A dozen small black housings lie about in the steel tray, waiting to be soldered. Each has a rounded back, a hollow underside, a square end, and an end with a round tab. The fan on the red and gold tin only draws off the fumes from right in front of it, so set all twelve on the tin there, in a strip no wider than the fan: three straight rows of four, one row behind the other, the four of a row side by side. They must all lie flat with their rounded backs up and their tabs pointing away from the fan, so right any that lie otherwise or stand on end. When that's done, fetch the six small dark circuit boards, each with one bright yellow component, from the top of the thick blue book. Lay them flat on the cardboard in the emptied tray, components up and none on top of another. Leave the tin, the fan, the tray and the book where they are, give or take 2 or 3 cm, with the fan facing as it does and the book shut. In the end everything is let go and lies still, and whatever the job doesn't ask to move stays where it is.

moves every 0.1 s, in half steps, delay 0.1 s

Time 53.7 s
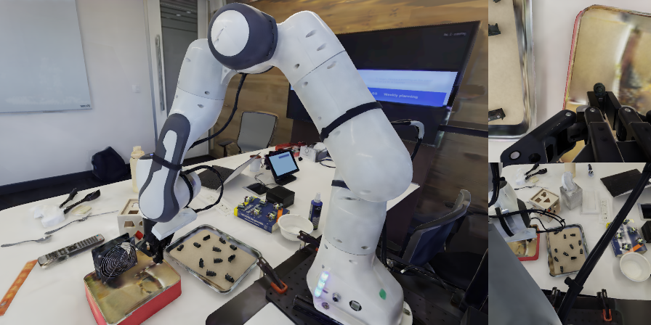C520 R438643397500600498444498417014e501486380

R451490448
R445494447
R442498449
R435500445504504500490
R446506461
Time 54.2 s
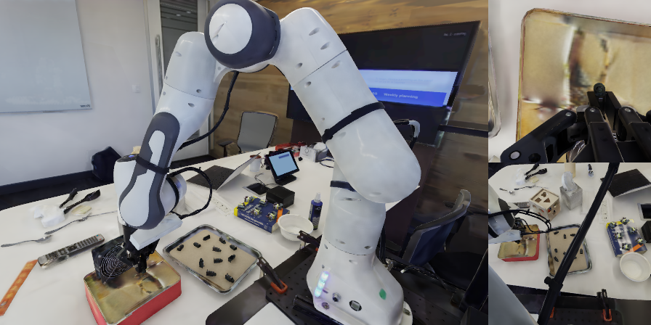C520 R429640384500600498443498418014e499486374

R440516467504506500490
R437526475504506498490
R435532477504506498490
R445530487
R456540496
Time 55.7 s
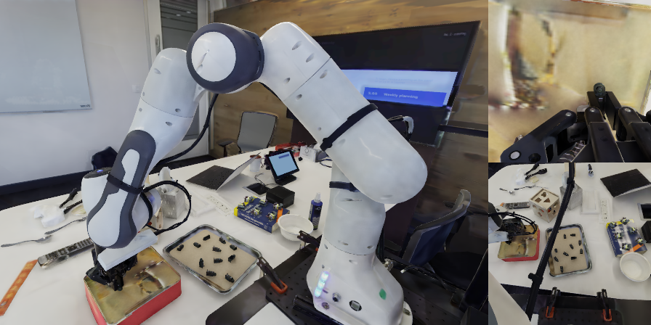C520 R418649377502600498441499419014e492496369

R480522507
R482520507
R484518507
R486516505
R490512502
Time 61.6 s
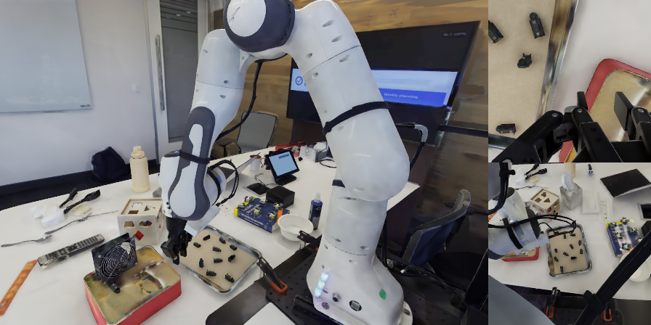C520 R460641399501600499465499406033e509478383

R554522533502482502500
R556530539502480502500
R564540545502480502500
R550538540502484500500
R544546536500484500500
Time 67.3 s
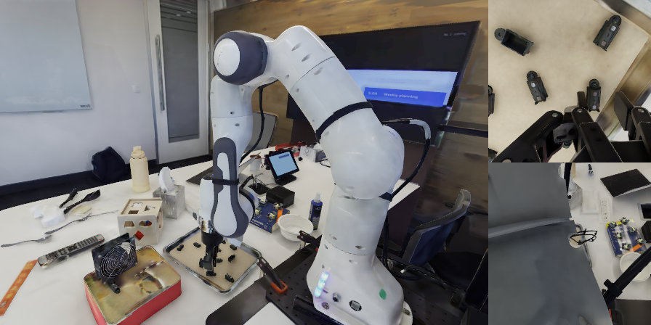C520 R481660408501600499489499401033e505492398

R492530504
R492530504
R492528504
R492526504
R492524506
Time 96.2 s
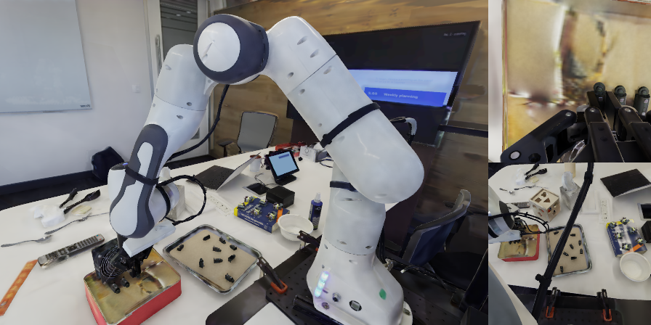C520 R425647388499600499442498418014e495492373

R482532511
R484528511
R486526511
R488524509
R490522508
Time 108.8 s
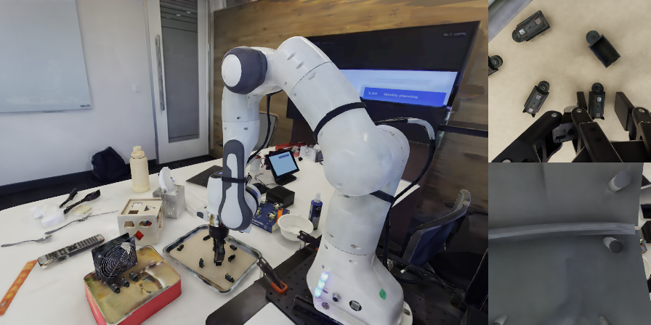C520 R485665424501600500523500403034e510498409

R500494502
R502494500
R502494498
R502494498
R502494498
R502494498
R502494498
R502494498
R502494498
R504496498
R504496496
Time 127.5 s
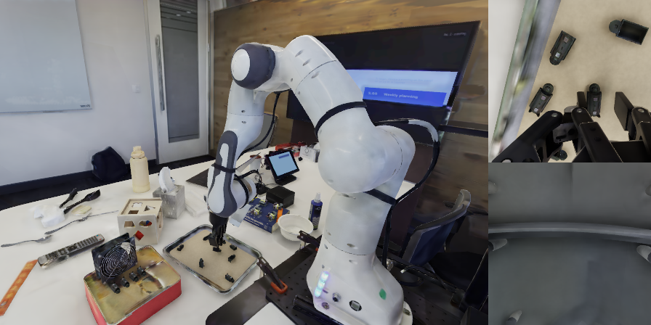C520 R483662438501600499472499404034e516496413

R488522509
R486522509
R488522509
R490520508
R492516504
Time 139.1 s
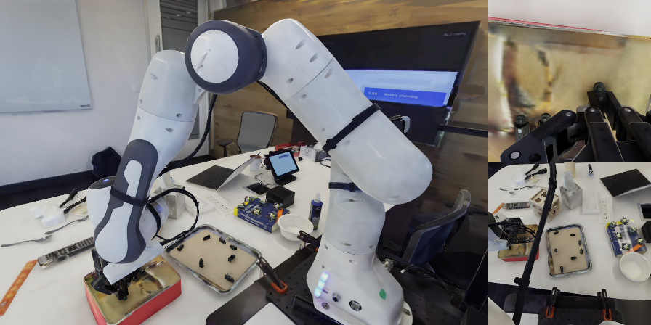C520 R423651372500600500441500420014e491495364

R500500500500500500514
R500500500500500500506
R500500500500500500506
hold
hold
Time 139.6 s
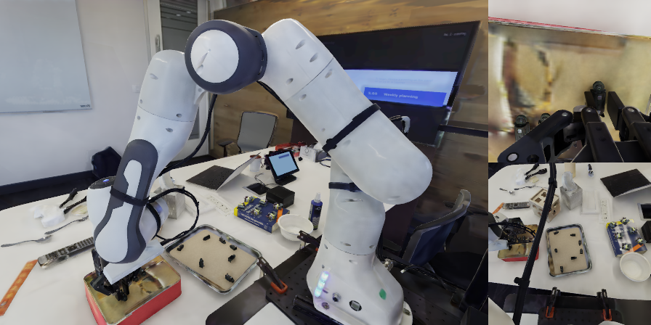C520 R423651372500600500441500420019e492494364

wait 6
R500490500
R500480500
R504456502
R510436504
R541442516
R567454529
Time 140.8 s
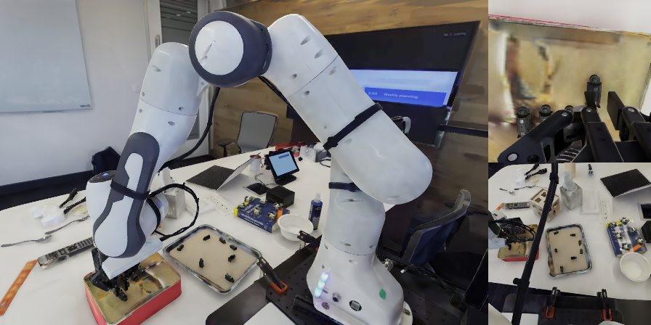C520 R423645372498600500441499420019e494490365

R588470538
R596484543500498498514
R594492546500496500514
R594496544498496500511
R568496533
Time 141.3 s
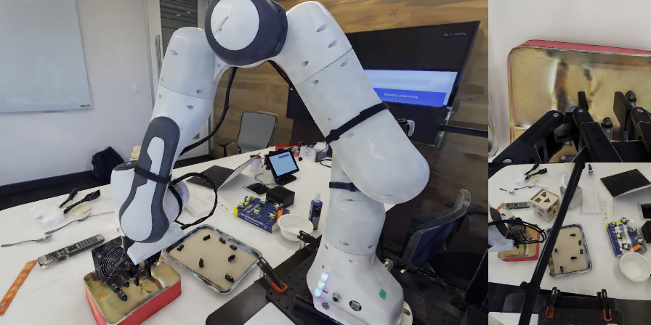C520 R439642380501600500439501421033e500483368

R566498531
R566500531500494504500
R576502534500494504500
R559500527500494504500
R564502531500494504500
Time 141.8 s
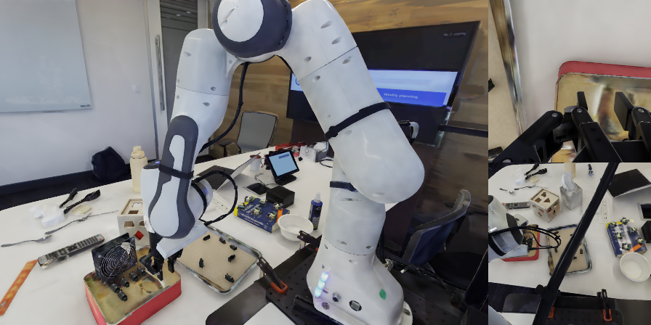C520 R453643386502600500439501421033e503480373

R564502535498494504500
R574506539498496504500
R558504533
R560506535
R562508535500494504500
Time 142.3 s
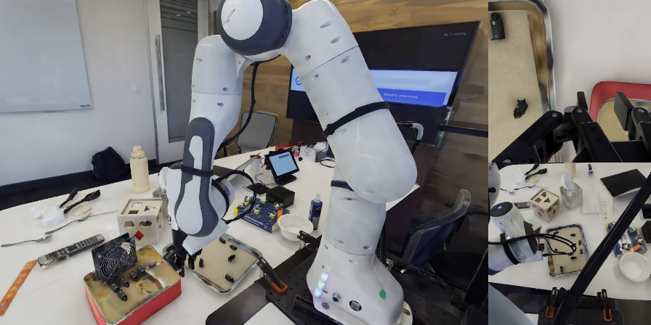C520 R466645391501600499438500421033e506479378

R570512539500494502500
R554510531500494502500
R556516535
R558522539502494504500
R568528543502496504500
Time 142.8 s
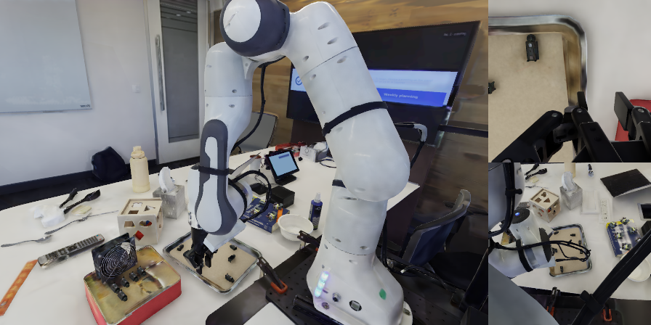C520 R478647396501600499439500421033e508480384

R556528537
R552534540
R544536538502494502500
R540536538502494502500
R538536536502494502500
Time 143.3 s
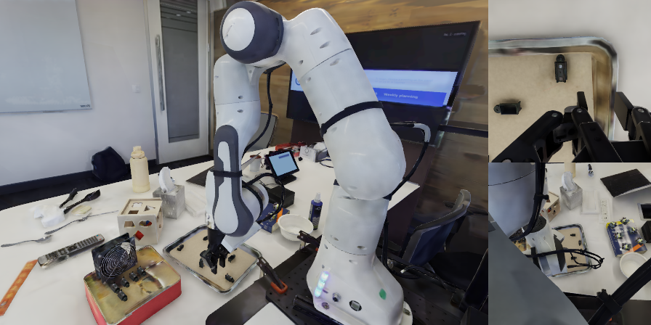C520 R489651400501600498438499421033e508483391

R532532535502494502500
R523530531504496502500
R517528529504496502500
R513526525504494502500
R513526525504494502500
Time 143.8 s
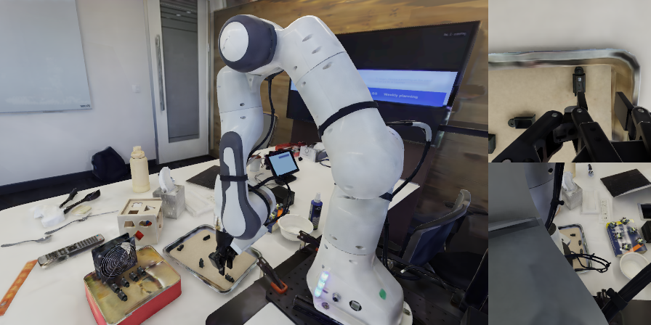C520 R494654402501600498438499421033e508486395

R511526527504494502500
R513528529
R509524528
R505520526
R499518526
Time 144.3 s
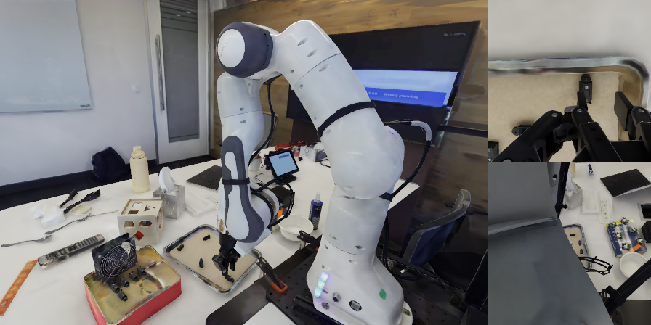C520 R496656402501600498438499421033e507488397

R497514526
R497514526
R497514526
R497514522
R497512516
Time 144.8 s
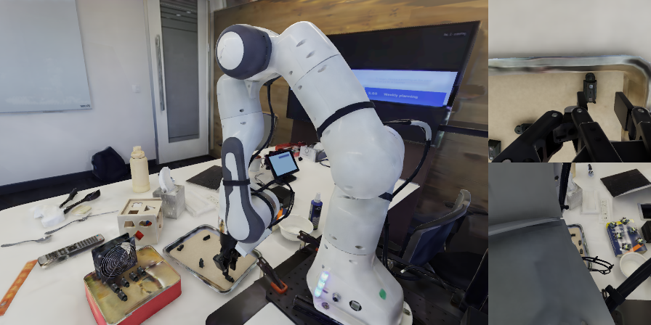C520 R496657405500600499440500420033e507490397

R496508508
R498504502
hold
hold
R500496498
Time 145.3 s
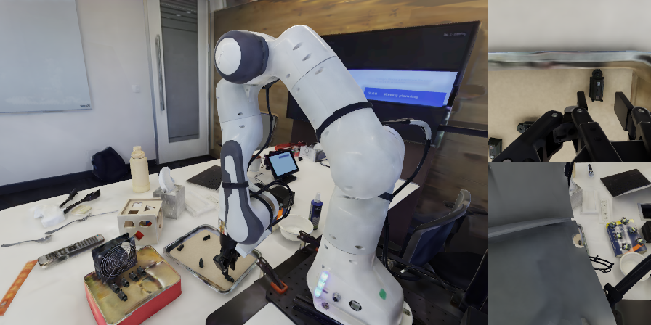C520 R496659406500600500441500420033e506491398

R500496498
R500496498
R500496498
R500496498
R500496498
R500496498
R500496498
R500496498
R500496498
R500496498
R500496498
R500496498
R502498498
R502498496
R502498496
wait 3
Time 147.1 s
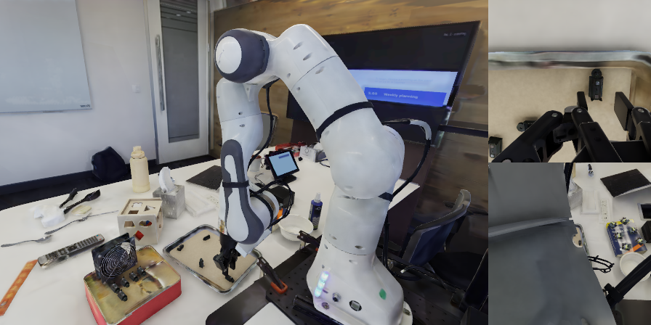C520 R496658405500600500441500419033e506491398

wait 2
R498512502
R496520502
R494522502
R494528504
R494534504
R494534504
R494536504
R492534504
R492532504
R494532502
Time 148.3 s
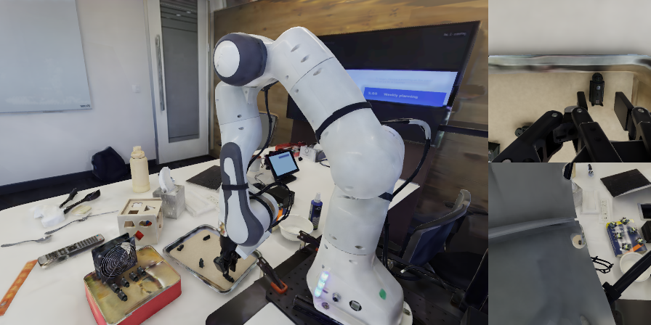C520 R496660405501600499441500419033e505493399

R494530502
R494530502
R494528502
R492526504
R492524504
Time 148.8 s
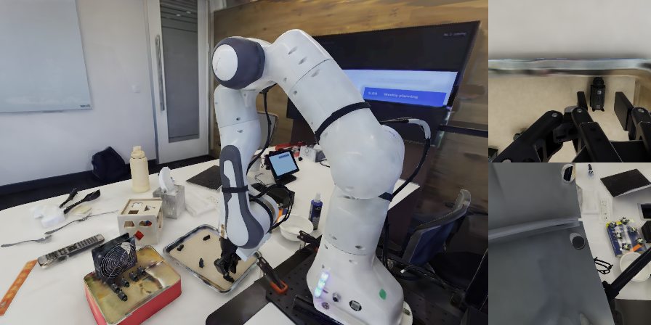C520 R497662405501600499441500419033e504495399

R492522504
R492522504
R492520504
R492520504
R494516502
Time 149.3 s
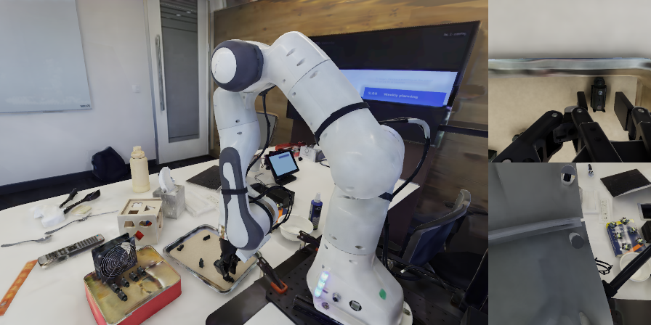C520 R496664405500600500441500420033e503496400

R496508500
hold
hold
R500494500
R500494500
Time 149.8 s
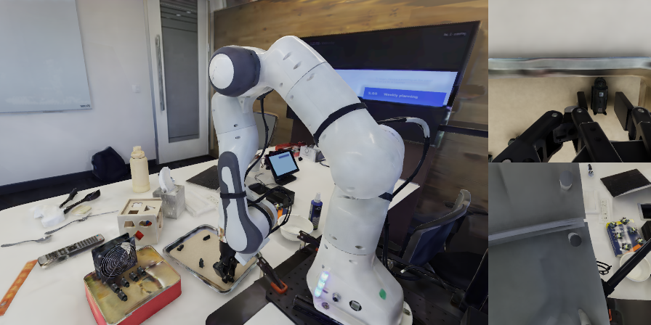C520 R495665406500600500440500420033e502499400

R500494500
R500494500
R500494500
R500494500
R500494500
R502496500
R502496500
R504496498
R504498498
R506498498
R506498498
R504498498
hold
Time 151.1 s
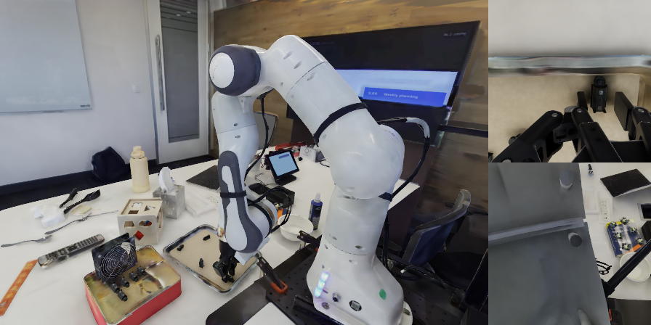C520 R496665405500600500440500420033e502498400

hold
hold
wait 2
R500502500498498498466
R500502500498498498466
R500500502498498500470
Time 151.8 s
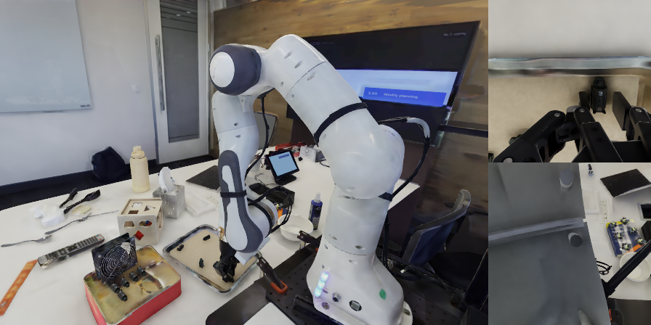C520 R496665405500600500440500420020e503498400

R498500502500498500480
R498502502500498500485
R500502502500498500485
R500502502500498500485
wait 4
R500492502
R500482502
R490458498
R484436495
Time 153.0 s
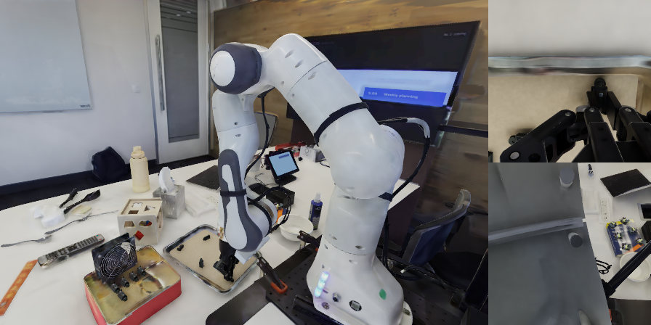C520 R495664406500600500441500419015e504495398

R455418480
R428406463
R414416452
R411430446
R415446446500506500490
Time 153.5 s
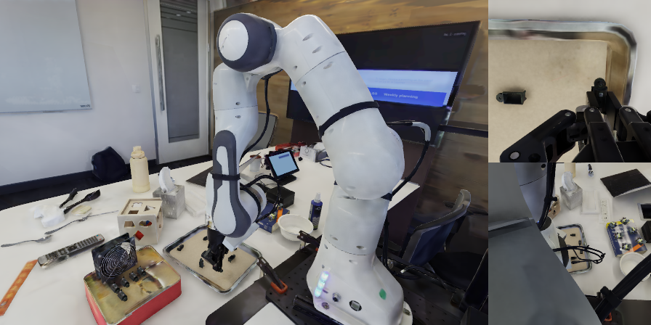C520 R483651402500600500444500417015e507484391

R440468461500508500490
R438478467500508500490
R432482469500510500490
R418482466500508500490
R430486469500508500490
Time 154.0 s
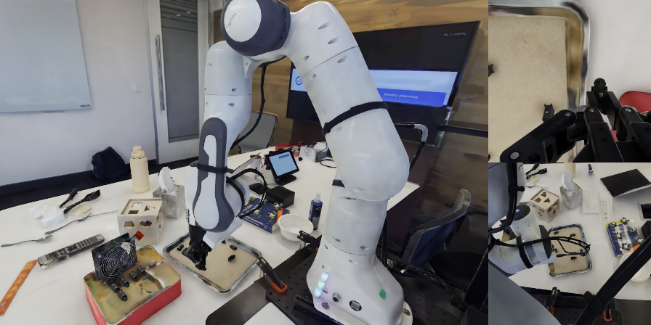C520 R471645397500600500444500417015e508479383

R426488463500508500490
R422490462500508500490
R412490458500508500490
R430494467500508500490
R426496465500508498490
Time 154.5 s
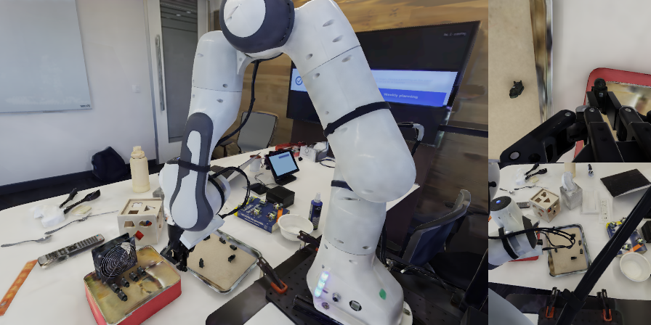C520 R457642391499600500444499417015e506478377

R424500466500508498490
R412502464500508498490
R429508471500508500490
R426516469500508500490
R422522470500508500490
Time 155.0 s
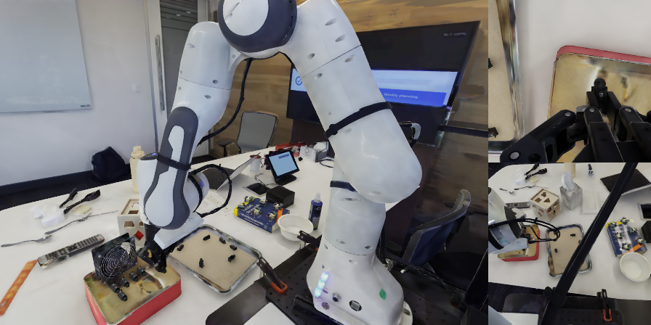C520 R444638385499600499444499417015e504479372

R418524468500508498490
R414530466500508498490
R418536466500508498490
R428540469502508500490
R449552478502508500490
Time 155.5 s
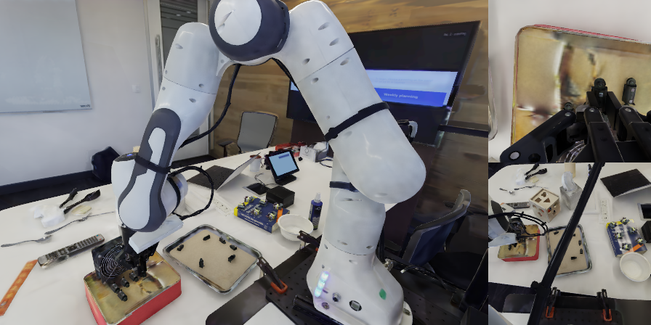C520 R431639381500600499444499417015e500483370

R467558486502508498490
R482558491500508498490
R488548493500508498490
R490544494500508500490
R490540492500508500490
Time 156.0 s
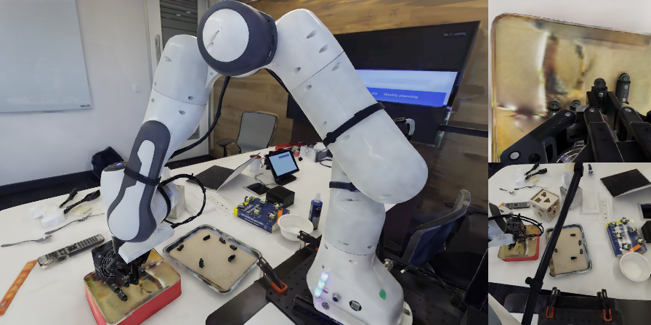C520 R428645380501600500444500417015e496488369

R490538492500508502490
R488538493500508502490
R486536493500508502490
R484534493500508502490
R484534493500508502490
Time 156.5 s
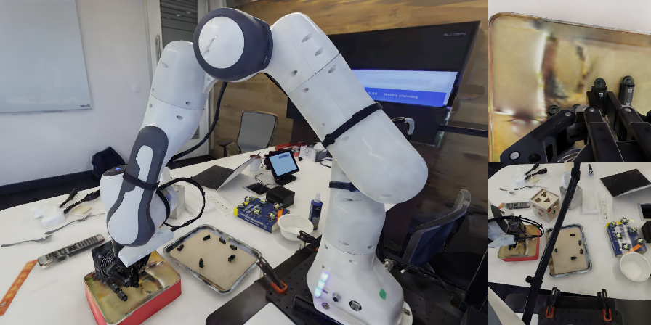C520 R428647380501600499443500417015e495490369

R486530493500508502490
R488528491500508502490
R490524490500508502490
R490522490500508502490
R492522490500508502490
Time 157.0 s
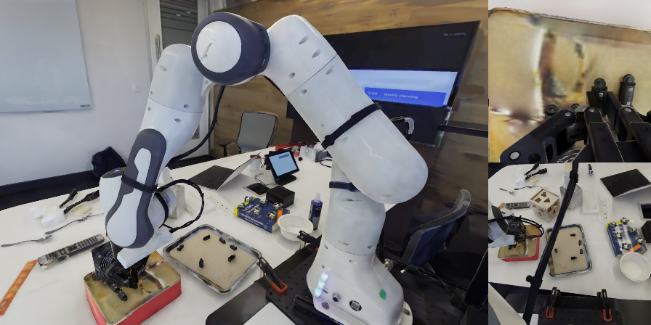C520 R427648380501600499443500418015e494492369

R492522490500508502490
R492520490500506502490
R492516494
R494510498
R496502502
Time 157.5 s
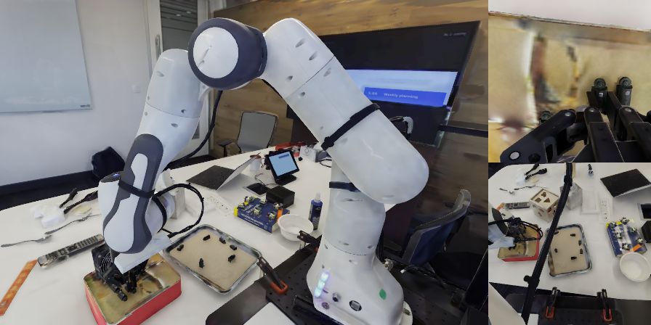C520 R426651378501600499441500419015e493494368

R498498504
R500494502
R502496502
R504496500
R504496500
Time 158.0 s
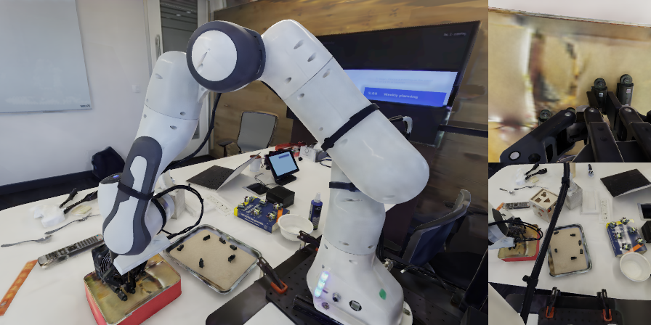C520 R425651379500600499440500420015e492494368

R504496500
R504496500
R504496498
R504496498
R504496500
R504496500
R504496500
R504496500
R504496498
R504498498
R504498500
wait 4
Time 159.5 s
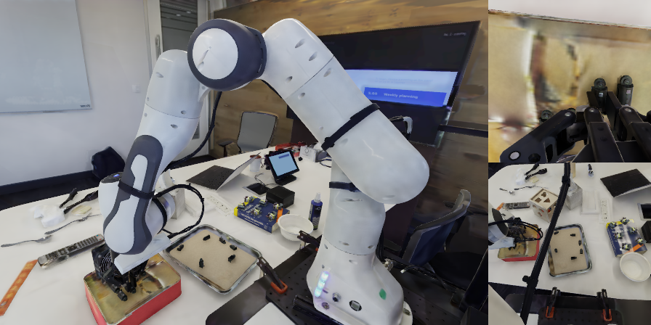C520 R426651379500600499440500420015e492494368

R500500500500500500514
R500500500500500500505
R500500500500500500505
hold
hold
